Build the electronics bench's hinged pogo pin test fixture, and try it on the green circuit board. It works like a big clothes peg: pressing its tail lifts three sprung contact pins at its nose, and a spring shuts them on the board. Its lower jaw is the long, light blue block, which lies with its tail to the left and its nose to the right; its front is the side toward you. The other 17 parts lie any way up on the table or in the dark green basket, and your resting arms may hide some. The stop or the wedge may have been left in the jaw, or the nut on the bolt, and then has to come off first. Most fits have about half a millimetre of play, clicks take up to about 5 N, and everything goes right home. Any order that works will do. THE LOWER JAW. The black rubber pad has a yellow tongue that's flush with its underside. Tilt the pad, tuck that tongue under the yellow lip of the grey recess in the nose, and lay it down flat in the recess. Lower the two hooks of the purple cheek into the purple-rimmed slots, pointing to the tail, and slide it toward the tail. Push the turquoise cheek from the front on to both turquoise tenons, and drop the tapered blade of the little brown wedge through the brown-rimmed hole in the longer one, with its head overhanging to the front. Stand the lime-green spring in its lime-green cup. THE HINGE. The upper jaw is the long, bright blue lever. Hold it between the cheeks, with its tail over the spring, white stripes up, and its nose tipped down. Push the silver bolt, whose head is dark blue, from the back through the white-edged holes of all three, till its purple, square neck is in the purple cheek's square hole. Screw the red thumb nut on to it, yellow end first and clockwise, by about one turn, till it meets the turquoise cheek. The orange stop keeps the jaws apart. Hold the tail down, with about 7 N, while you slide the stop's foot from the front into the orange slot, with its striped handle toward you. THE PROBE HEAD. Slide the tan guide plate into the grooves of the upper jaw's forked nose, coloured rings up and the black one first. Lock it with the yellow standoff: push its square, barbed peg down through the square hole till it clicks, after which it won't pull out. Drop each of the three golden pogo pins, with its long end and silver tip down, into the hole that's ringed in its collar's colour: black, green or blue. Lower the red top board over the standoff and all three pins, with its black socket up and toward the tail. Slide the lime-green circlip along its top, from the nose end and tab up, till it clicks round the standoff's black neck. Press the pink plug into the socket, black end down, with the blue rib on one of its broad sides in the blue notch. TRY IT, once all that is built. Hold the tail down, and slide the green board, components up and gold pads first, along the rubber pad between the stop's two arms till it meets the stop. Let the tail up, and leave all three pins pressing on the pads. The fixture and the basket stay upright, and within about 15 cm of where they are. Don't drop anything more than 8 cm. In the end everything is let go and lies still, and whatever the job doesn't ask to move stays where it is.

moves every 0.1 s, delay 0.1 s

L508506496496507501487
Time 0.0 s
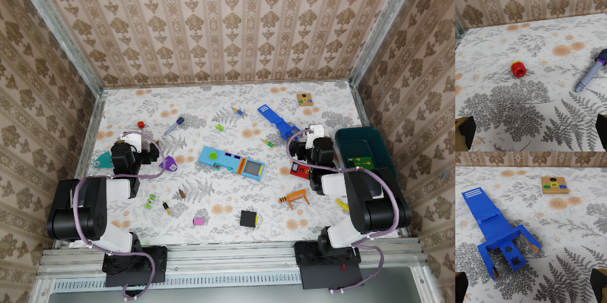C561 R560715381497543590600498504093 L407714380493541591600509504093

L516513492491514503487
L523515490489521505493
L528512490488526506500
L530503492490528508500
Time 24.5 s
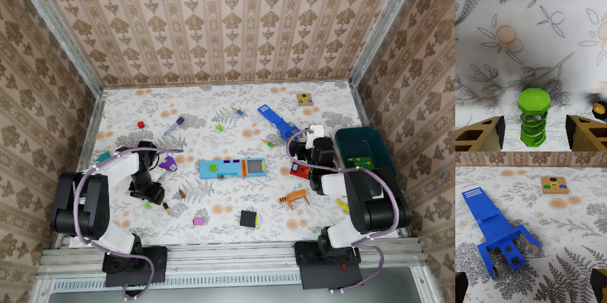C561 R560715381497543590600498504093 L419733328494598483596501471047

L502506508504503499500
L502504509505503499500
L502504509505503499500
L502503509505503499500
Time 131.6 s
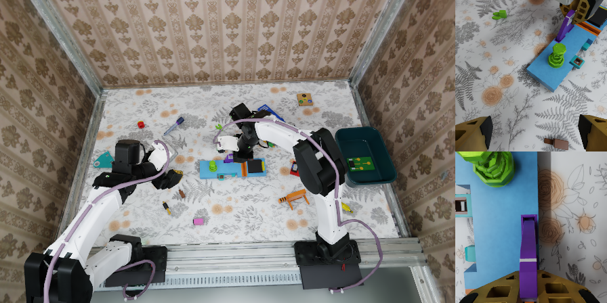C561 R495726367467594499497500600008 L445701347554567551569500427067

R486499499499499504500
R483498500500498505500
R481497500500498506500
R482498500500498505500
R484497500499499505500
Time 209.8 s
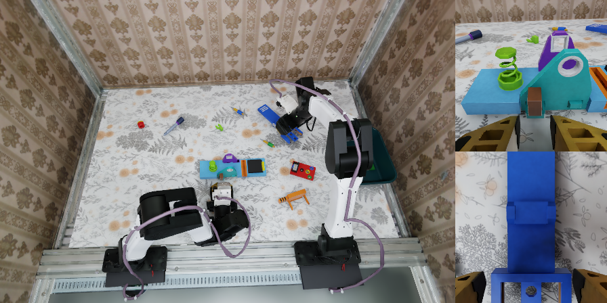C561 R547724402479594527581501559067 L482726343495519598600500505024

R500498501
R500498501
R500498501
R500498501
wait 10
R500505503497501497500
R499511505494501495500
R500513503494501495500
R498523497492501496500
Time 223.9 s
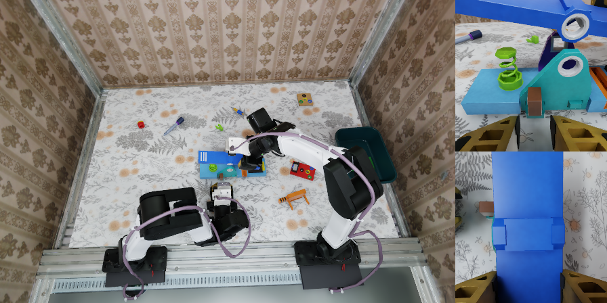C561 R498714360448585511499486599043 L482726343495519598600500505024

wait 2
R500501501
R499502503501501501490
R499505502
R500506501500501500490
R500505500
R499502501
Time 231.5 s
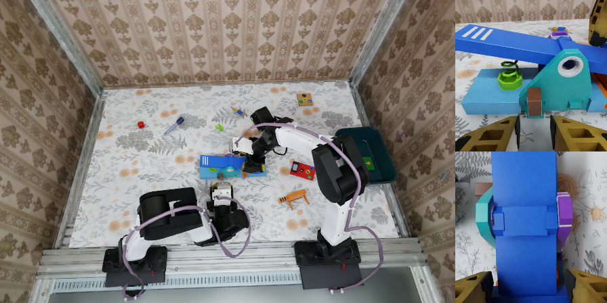C561 R501722361447584497497502600056 L482726343495519598600500505024

R501482499
R501482500503500501500
R500482500503500501500
R500484501503500501500
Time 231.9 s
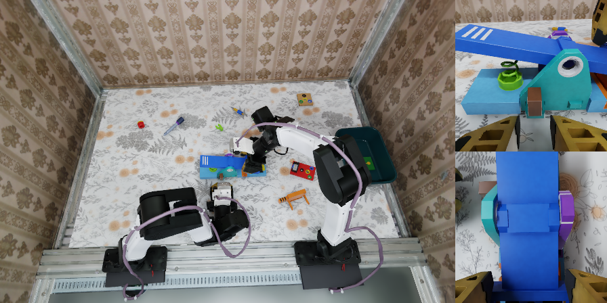C561 R501720360446584497497502600056 L482726343495519598600500505024

R500490501
R500497500
hold
hold
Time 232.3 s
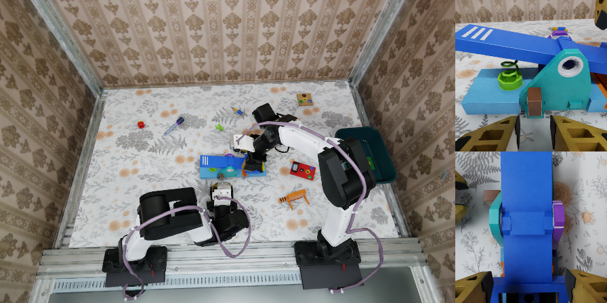C561 R501717361446584498497500600056 L482726343495519598600500505024

hold
hold
R506492502501506502500 L498501499495503505513
R512482504502511504500 L496502498490507511513
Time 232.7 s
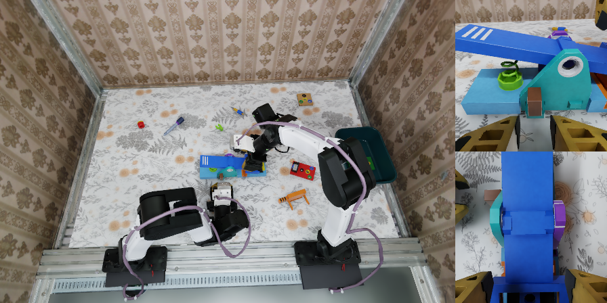C561 R501716361446584498497500600056 L482726343495519598600501505030

R524477499502517506500 L494497497485511514508
R533477495501520507500 L492494497483514514500
R527486494500517506500 L492499498485512513500
R526490494500517507500 L489497503484513512500
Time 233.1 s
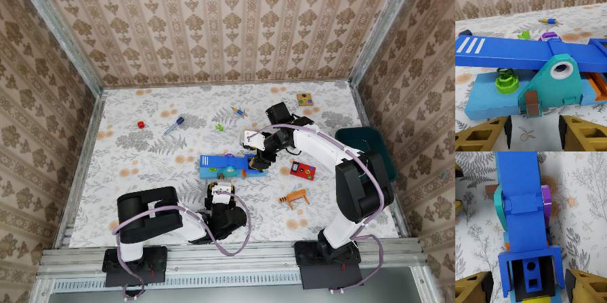C561 R512708359443581510513497599056 L482721342504531595600507493037

R527493493500517507500 L487493506483514512500
R527495492499516507500 L487490506484514510500
R529492494500516507500 L486484510484515507500
R529493494501516508500 L484488513483518508500
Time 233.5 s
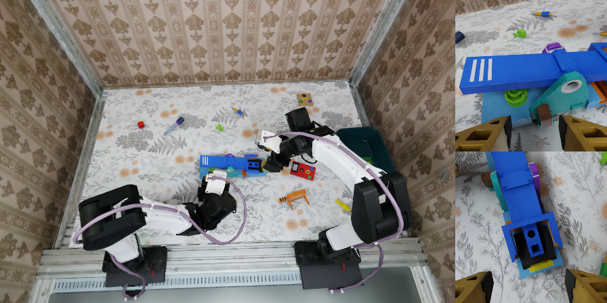C561 R521705357442579520528497596056 L479715345513543590598508482037

R529496492500516508500 L482489514483518508500
R527497493500516508500 L481490516484518507500
R524497495501515508500 L484492517484519507500
R525499495501515507500 L484488522485519505500
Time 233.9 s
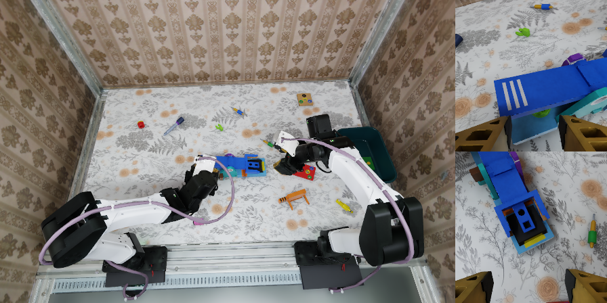C561 R532702354442575531544497590056 L468711352518556580595510471037

R519500497501512506500 L493485517488517503500
R518499498501512506500 L493486517489517502500
R518500498501513506500 L490489519489516502500
R522501498501515506500 L482489525489514502500
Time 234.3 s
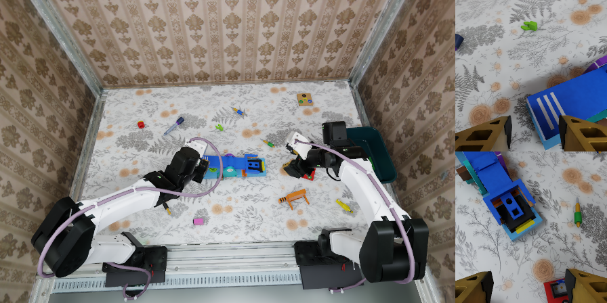C561 R540701352444573539555498583056 L462707359524566571592508461037

R517501499501512506500 L487491521491512502500
R514501501501511505500 L490497521491513502500
R512501501501510505500 L488502522489513503500
R513501500502511505500 L481501530489511503500
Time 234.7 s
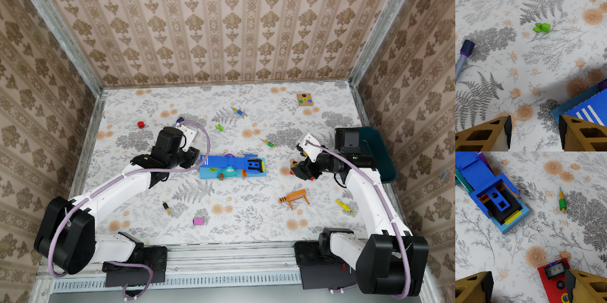C561 R546701351447571547565498576056 L454704368525572564590508456037

R510501501502509505500 L486499525492510502500
R507502502501508505500 L489500524492510502500
R505502502501506505500 L488503525492511502500
R505502501501507504500 L482504533491510502500
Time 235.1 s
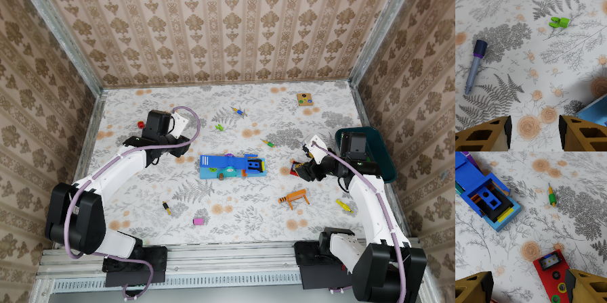C561 R550700350450570551570499571056 L447704377525578557587508452037

R504502502502506504500 L485504527493508501500
R502502503501504503500 L487506526493509501500
R501503504501503503500 L489509527493510501500
R500503504501502503500 L485510535493510501500
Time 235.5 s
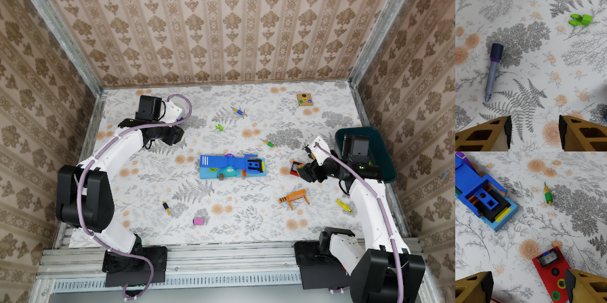C561 R551700349451569553573499569056 L440704387524582552585508448037

R500503504501502503500 L484518533491510502500
R500503505501502503500 L486525527489511502500
R500502504 L489529525490511501500
R500501504 L491530523491510501500
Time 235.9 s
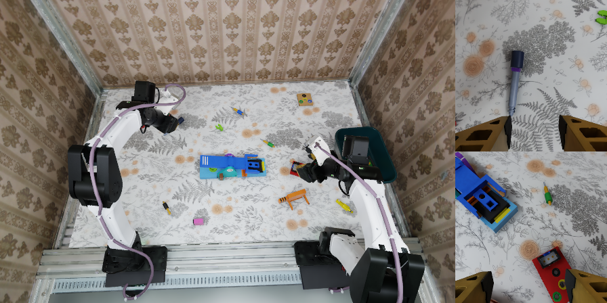C561 R551700350450567555574500568056 L433710400523587543581508442037

R500501502 L494523515493508499500
L496522512494507499500
R500502500 L498521510495507498500
R500502500 L498522512495506498500
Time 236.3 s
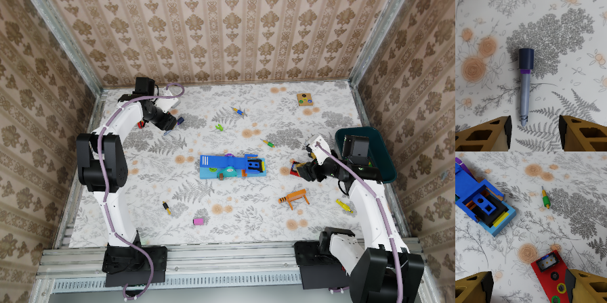C561 R551700351450566556574500567056 L432715404523589539578508438037

R500502500 L498521510495505498500
R500502499 L499520507495504497500
L500517505496504497500
L500516504496503497500
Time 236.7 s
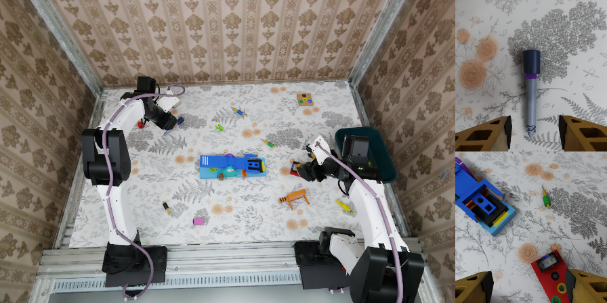C561 R551700351450566555574500567056 L431719406523590536576507436037

L500516504496503497500
L500517505496503497500
L500517505496503497500
L499516504496502496500
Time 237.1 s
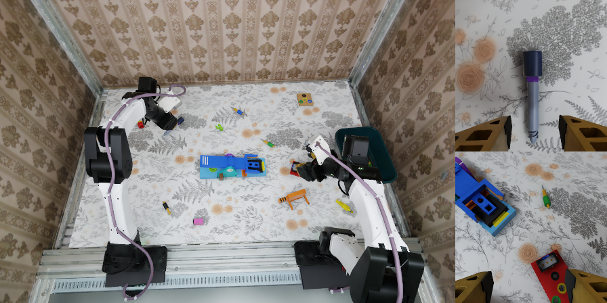C561 R551700351450566555574500567056 L431722407522591535575507434037

L499513502496502496500
L500510501497502496500
L500508501497502496500
L501508501497502496500
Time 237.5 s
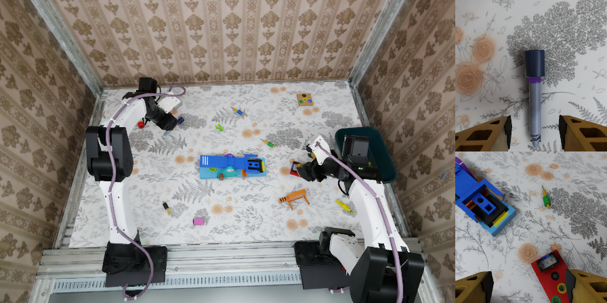C561 R551700351450566555574500567056 L430723408522591534575506434037

L501508501497501496500
L501508500497501497500
L501506498498501498500
L501503499
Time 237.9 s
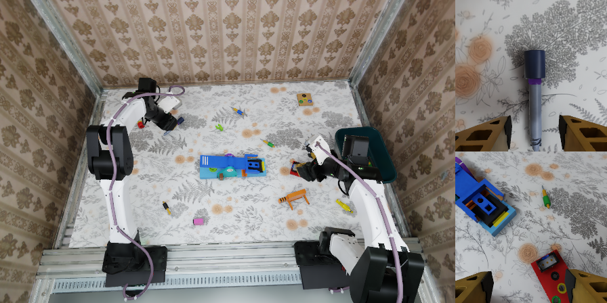C561 R551700351450566555574500567056 L431725408525591532575502433037

hold
hold
hold
hold
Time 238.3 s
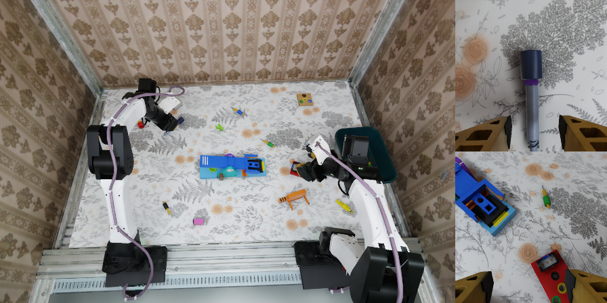C561 R551700350450567555574500567056 L431725408526591532574502433037

L503506505
L505511509
L507515511499500501500
L508515509
L507512507
L506508504
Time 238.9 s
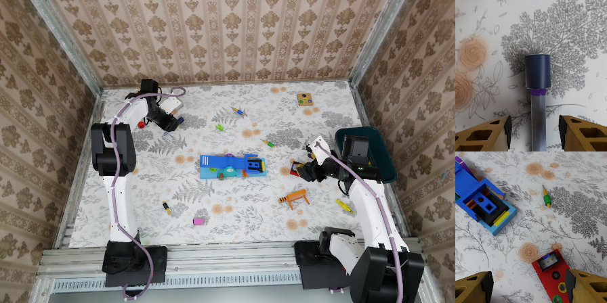C561 R551700350450567555574501567056 L431731410526592530574500433037

L507507505
L507507506501499501500
L508509507
L509508507
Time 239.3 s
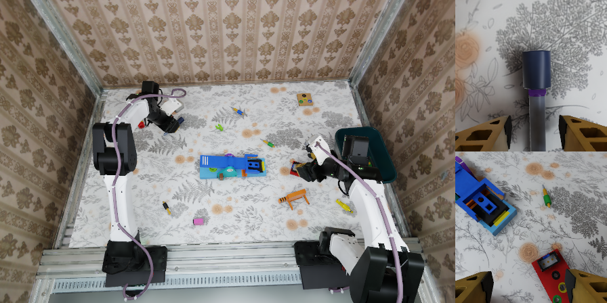C561 R551700350450567555574501567056 L431733410526592528574499433037

L509505507
L508502508503499501500
L507500508503499501500
L506500508503499501500
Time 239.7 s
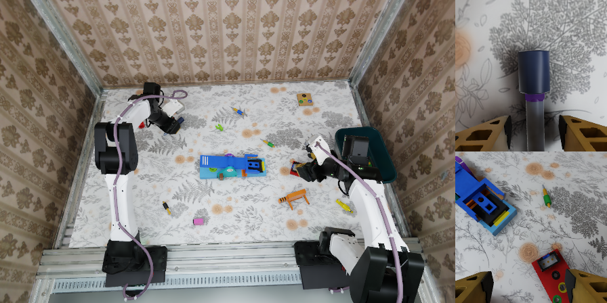C561 R551700350450567555574501567056 L431735410526593527574499433037

L506499508503499501500
L506499507503499501500
L505500506503499501500
L503500505
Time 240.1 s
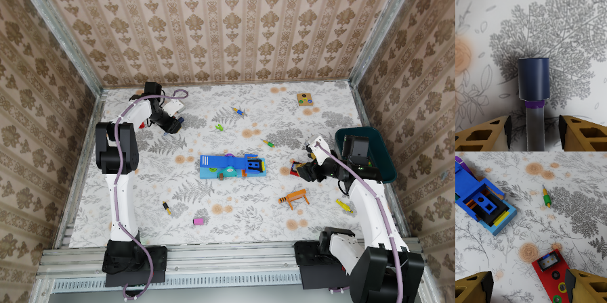C561 R551700350450567555574501567056 L433734411526592529574500432037

L500501503
L498501501
L498501500
hold
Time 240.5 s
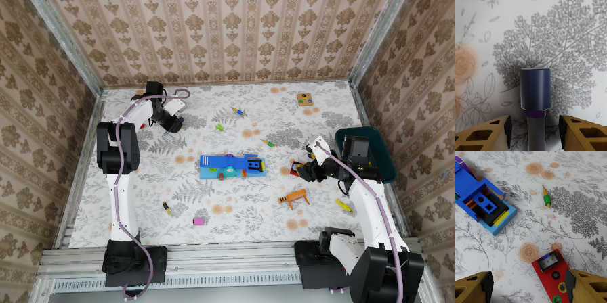C561 R551700350450567555574501567056 L433734412525592530574502433037

L499501499
hold
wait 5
L500501499499500500463
L500501499499500500463
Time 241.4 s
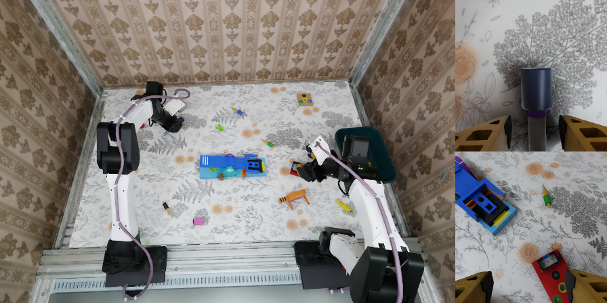C561 R551700350450567555574501567056 L433734412525592530574502433014

L500500499499500500485
L500500499499500500489
L500500499499500500489
L500500498499500500489
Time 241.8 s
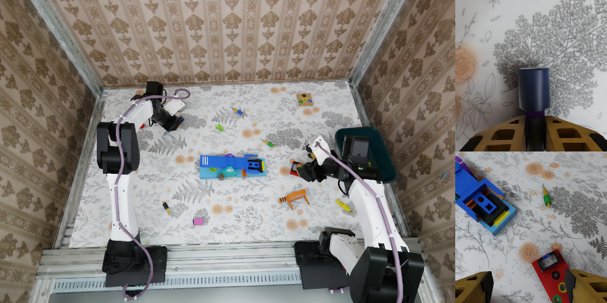C561 R551700350450567555574501567056 L433734412525592530574502433012

L500500498
L500500498
L500500498
L500500498
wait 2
R495499501493501505500 L506490497498499495490
R489498502486502510500 L513480495497498490490
R481490511481503514500 L520472495497495484490
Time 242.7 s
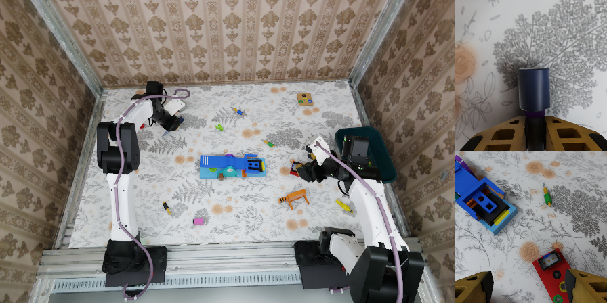C561 R551703350449569551575506566056 L434734411526592528575499434012

R476477520481503516500 L525466496498493480490
R470469526481503517500 L528459497499492477490
R468468527481503518500 L531451497500492476490
R474476518484503515500 L526451498502494480490
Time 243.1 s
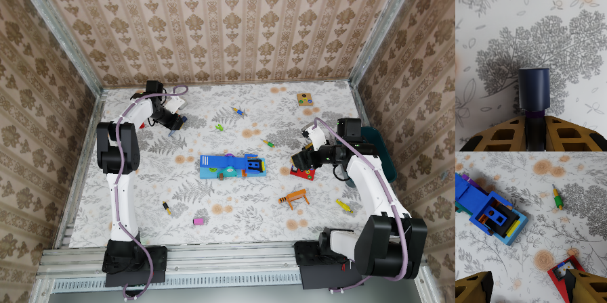C561 R544697359442571540575527561056 L439732410539589526579483441012

R473477518484503515500 L528447496504494481490
R472476519483502515500 L531445495504494481490
R472475522484501514500 L531449496505495482490
R471474523485501514500 L534448499507495481490
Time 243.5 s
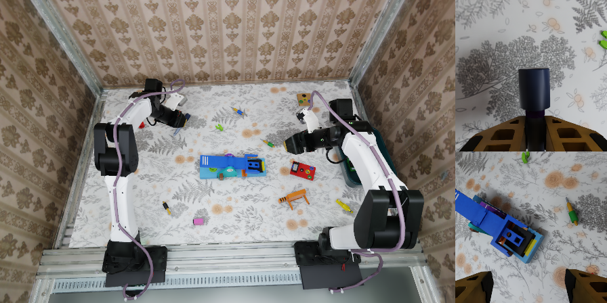C561 R538691367436570531573543554056 L445724408548583526580470449012

R470474522484502514500 L534448498507495480490
R469475522485501513500 L533448498507495480490
R468475524485501513500 L536444499508494479490
R467476524484501514500 L539441498509494478490
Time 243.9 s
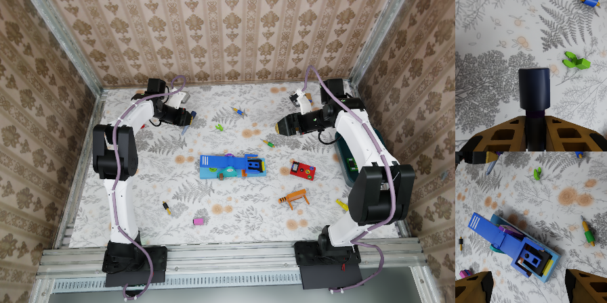C561 R531685376430567525569555547056 L453719406557577529579458456012

R470479520485501513500 L536443498509495480490
R469481520485501513500 L538441498509495479490
R467482521484501513500 L540439497509494477490
R471484517487500511500 L533444497509495480490
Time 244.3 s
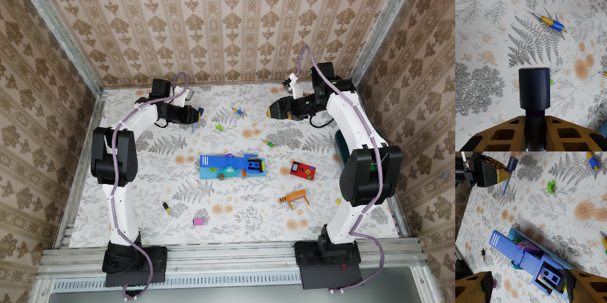C561 R524680385424563519565566539056 L462712404565568533575446463012

R470487516487500511500 L536441495509495478490
R470488515487500511500 L537438495510494477490
R474489514489500510500 L532443494510495480490
R474492514491500510500 L535439493510494478490
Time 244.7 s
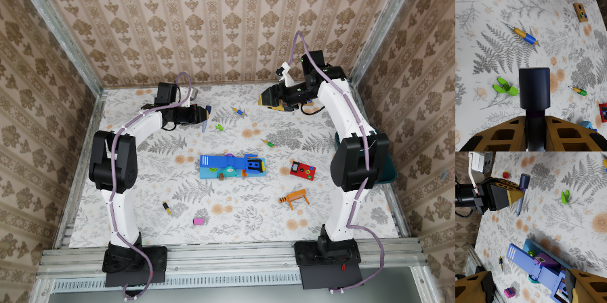C561 R517677392420558515560573532056 L472707401572559538569434471012

R475494513492500509500 L536436492510493476490
R478494511494500508500 L528442493510495479490
R478496510496499507500 L530440492510494478490
R478498509497499506500 L530439491509492477490
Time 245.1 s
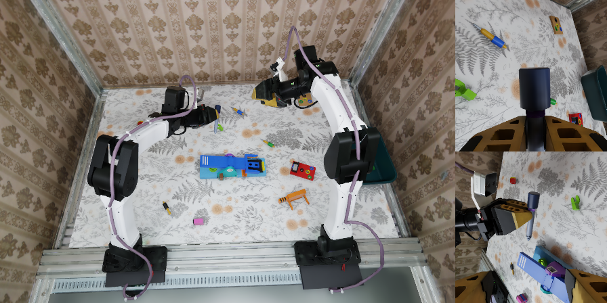C561 R513678395418556513557578525056 L482701398578547542559422478012

R476499507498498505500 L532441486508491475490
R475502503497497505500 L533440485507491475490
R480501501498497504500 L528441488508491475490
R485498502499498504500 L522441492508490476490
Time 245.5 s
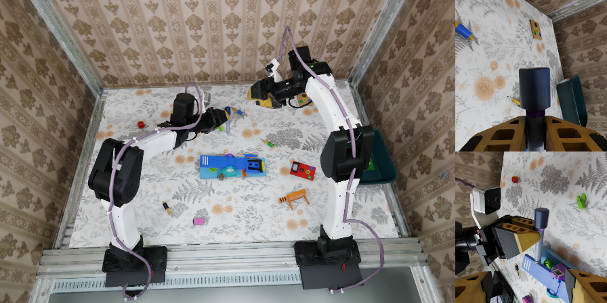C561 R509679395417556510556579523056 L492698392581538545548414486012

R489497504500498504500 L518444493509491477490
R490497504501498504500 L515445493509492479490
R490497504501498504500 L510447494510494483490
R490496504501498504500 L507451494510495485490
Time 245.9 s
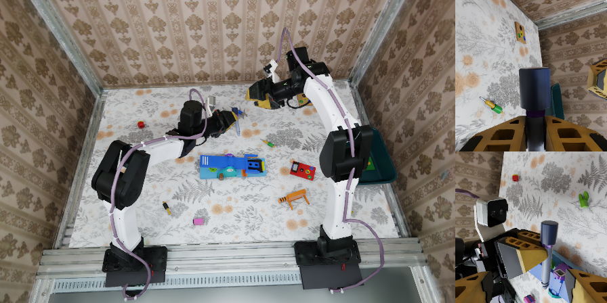C561 R508679395417555510556580523056 L498695390582529549537407493012

R491497503501498503500 L505454494510496486490
R493497501 L503457493510496488490
R496497500 L504456493510496487490
R499498500 L505455493511496487490
